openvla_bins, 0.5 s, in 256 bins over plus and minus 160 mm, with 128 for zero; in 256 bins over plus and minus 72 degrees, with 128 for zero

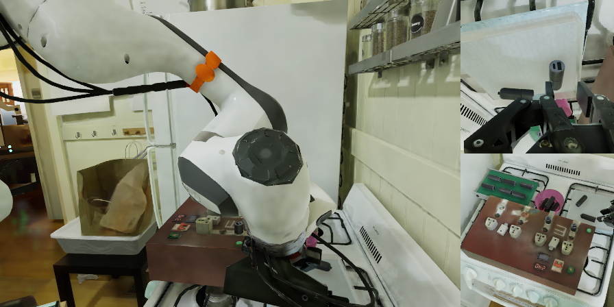R 102 219 536, 19 64 75, -95 -7 31, 30. Camera 420, -4 -98 -20

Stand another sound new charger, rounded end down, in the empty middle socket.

128 127 129 127 128 128 88
